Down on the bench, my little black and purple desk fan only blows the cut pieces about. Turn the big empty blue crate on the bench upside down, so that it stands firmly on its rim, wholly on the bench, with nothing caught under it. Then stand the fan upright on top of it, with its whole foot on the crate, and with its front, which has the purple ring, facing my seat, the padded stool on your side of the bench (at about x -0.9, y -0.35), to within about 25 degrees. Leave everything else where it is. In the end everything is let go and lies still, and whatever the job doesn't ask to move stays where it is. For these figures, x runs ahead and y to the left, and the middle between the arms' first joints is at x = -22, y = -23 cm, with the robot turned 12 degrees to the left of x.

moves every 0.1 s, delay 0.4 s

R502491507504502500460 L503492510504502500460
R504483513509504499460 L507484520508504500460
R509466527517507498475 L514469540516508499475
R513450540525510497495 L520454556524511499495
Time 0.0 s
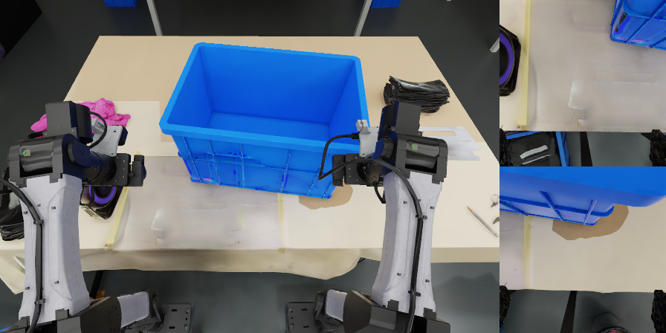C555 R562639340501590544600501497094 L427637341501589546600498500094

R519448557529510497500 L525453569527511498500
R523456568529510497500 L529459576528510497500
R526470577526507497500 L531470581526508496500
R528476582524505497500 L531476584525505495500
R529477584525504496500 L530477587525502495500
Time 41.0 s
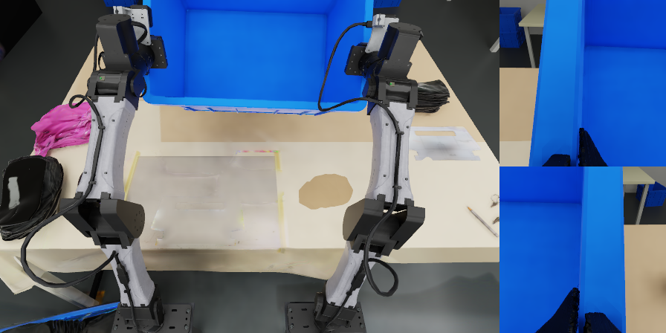C555 R570601414499523597600506499005 L440599419504521598600498496005

R500427516540503494496 L493432510538498499496
R498419516545503494496 L491424508544498499496
R499421512543503494496 L492427507542498499496
R500424510541504494496 L493430505540498499496
R501427507539504494496 L494434503537499499496
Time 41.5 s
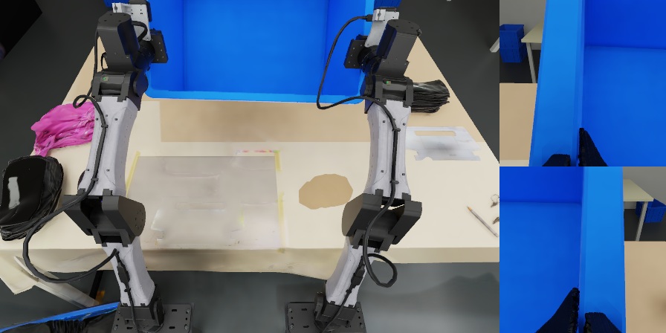C555 R570598419498514599600505501005 L440595422503512599600498497005

R499424509544504494496 L492431503543498499496
R499426507543504494496 L492434502541498499496
R498422511550503495496 L491430504548498499496
R498422507548504495496 L491431501546498499496
R499422502546504495496 L492431498544498499496
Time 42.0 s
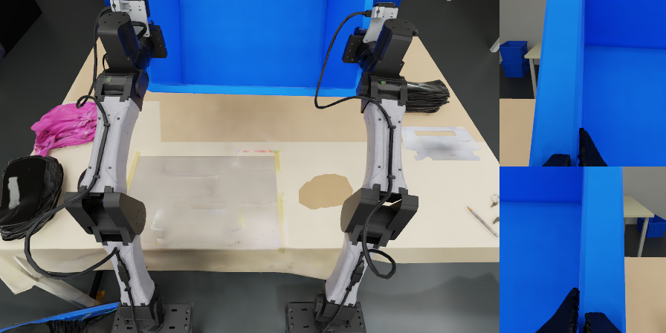C555 R569595422497505600600505502005 L439592424502503600600499498005

R500422497544505495496 L492432495543499499496
R500422493542505495496 L493432492541499499496
R500422489540505495496 L493433490539499499496
R501423487539505495496 L493435488537499499496
R500425486537506495496 L493436488536499499496
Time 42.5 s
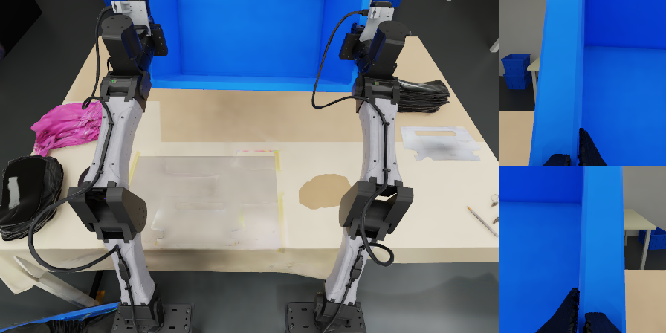C555 R568595428496497600600506504005 L439591428501495600600500499005

R500428486536506495496 L493438488535499499496
R501430490544506495496 L493441492542499499496
R501432494551506495496 L495442496549500499496
R501440495555506495496 L498448498554500499496
R502445493559506496496 L498453496558500499496
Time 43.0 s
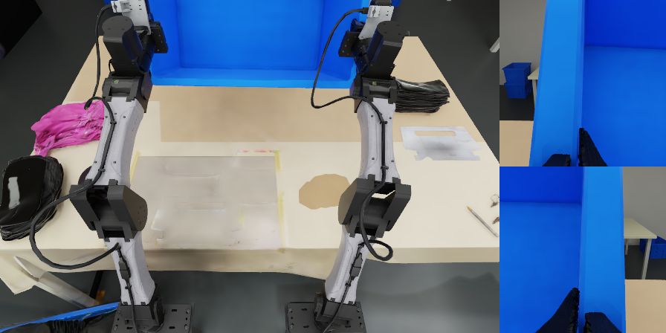C555 R568593429496492600600506505005 L438589429501489599600500499005

R502456491561506496496 L498462494560500499496
R502466491563506496496 L498472493562500499496
R502477490563506496496 L498482492562500499496
R502489490563505496496 L498494491562500499496
R501493487561505496496 L497497488559499499496
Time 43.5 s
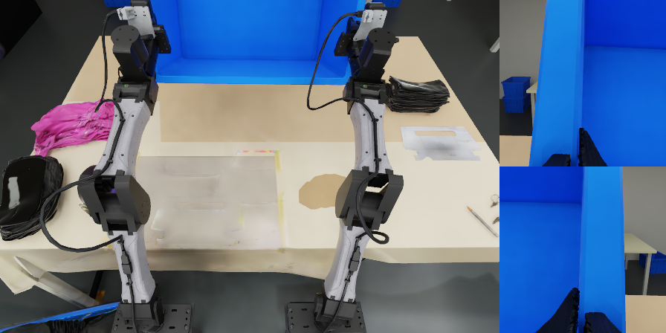C555 R568595436496481598600504505005 L438592436501479598600499499005

R501504487558505497496 L497508488557499499496
R501513487555505497496 L497516487554499499496
R501513483552505497496 L497516483551499499496
R500516480549505497496 L496519481547499499496
R500516477545505497496 L496518478544499499496
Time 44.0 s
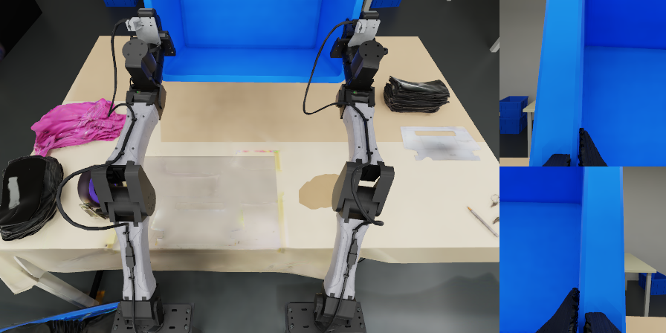C555 R568599443497468595600503505005 L439597442502466594600499498005

R500503471543505498496 L496504472541499499496
R500496468539505498496 L496495469537499500496
R500484466535505498496 L496483467534499500496
R500460459534506498496 L496460463533499500496
R499435452537506498496 L496437456536499499496
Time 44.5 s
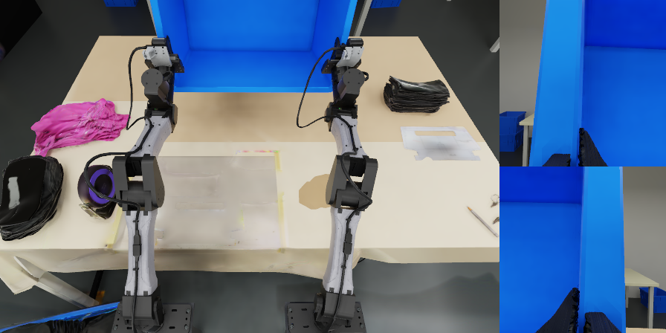C555 R568620452496457590600502505005 L439619451501455589600499498005

R499417447540506497496 L495420451539499499496
R499408445541506497496 L495411449540499499496
R499407445541506497496 L495411449540499499496
R499409446540506497496 L495413450539499499496
R499412447539506497496 L495416451538499499496
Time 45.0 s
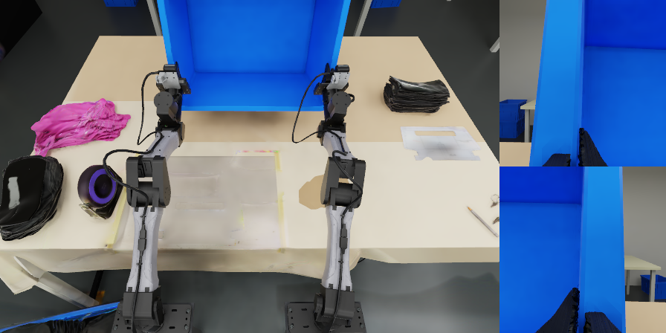C555 R568644458496462592600503505005 L439642457501460592600499498005

R499415449538505497496 L495420452537499499496
R498420451536505496496 L495429453535500498496
R499428453533505496496 L495438456532500497496
R499439457530505496496 L496449459528500497496
R501462467523505496496 L497471469522499498496
